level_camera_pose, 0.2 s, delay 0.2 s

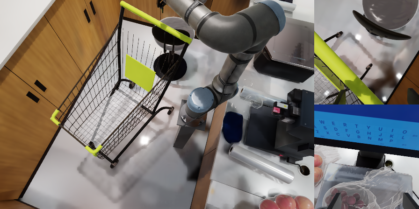R 413 637 -395, 47 88 -11, -22 0 -98, 87. L 73 780 907, 1 100 3, 98 -1 21, 88. Camera 1048, 0 92 40, 100 0 0
R603659151547588489478500402087 L518695477501600503598499521088

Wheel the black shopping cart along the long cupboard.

L500704479500600500594500534088
